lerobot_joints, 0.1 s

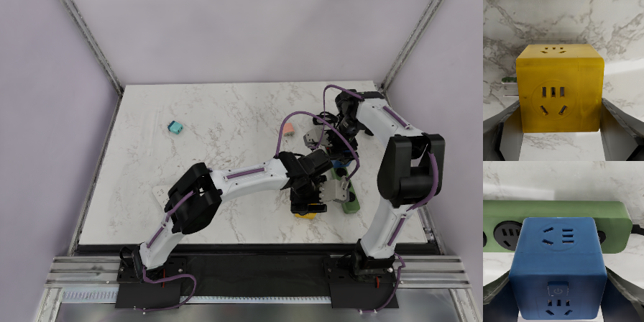R joints 3 112 88 -69 -6 -93, 359 -297 78, -4 12 -99, 99 12 -2, 60. L joints -64 128 106 -44 16 31, 191 -160 57, -9 -46 -88, -99 15 2, 58. Camera -111 15 855, 50 3 -87, 1 -100 -3
{"right_j1.pos": 2.6, "right_j2.pos": 111.5, "right_j3.pos": 87.9, "right_j4.pos": -68.7, "right_j5.pos": -6.1, "right_j6.pos": -93.1, "right_grip.pos": 69, "left_j1.pos": -64.0, "left_j2.pos": 128.2, "left_j3.pos": 105.6, "left_j4.pos": -43.8, "left_j5.pos": 16.1, "left_j6.pos": 31.4, "left_grip.pos": 68}

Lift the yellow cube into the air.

{"right_j1.pos": 2.4, "right_j2.pos": 111.2, "right_j3.pos": 84.4, "right_j4.pos": -66.0, "right_j5.pos": -6.6, "right_j6.pos": -93.8, "right_grip.pos": 21, "left_j1.pos": -64.0, "left_j2.pos": 128.2, "left_j3.pos": 105.6, "left_j4.pos": -43.8, "left_j5.pos": 16.1, "left_j6.pos": 31.4, "left_grip.pos": 21}
